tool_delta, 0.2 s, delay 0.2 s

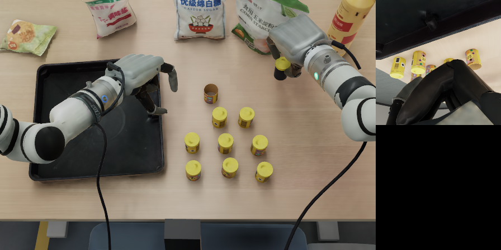R 172 765 461, -19 98 -3, -49 -7 87, 29, tips -19 95 120, -35 119 143, -32 75 86, -48 77 74, -62 75 62. L -64 768 385, 59 77 -23, 38 -1 93, 44, tips 4 90 125, 20 129 145, 21 76 82, 37 80 72, 54 79 61. Camera 867, -3 92 39, 100 3 0

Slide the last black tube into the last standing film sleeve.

R552519505504501480493t500500500l500500500 L515452456507507509505t500500499i500499500r500500500
